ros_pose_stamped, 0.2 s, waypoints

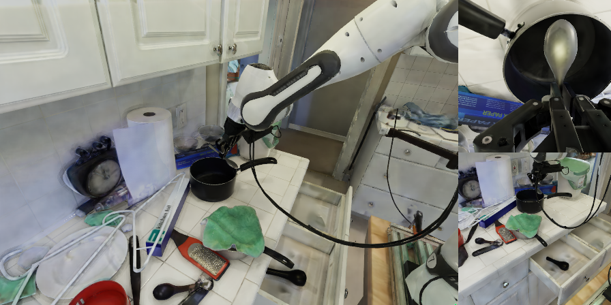R 692 -87 161, 30 1 -95, 14 99 6, 9. Camera 347 535 598, 39 -76 -52, -87 -49 6
pose: {position: {x: 0.6924, y: -0.0865, z: 0.1610}, orientation: {x: 0.074, y: 0.986, z: 0.018, w: 0.151}}
gripper: {position: 0.0086}

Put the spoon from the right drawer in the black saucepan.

pose: {position: {x: 0.7196, y: -0.0685, z: 0.1380}, orientation: {x: 0.070, y: 0.988, z: 0.015, w: 0.134}}
gripper: {position: 0.0002}
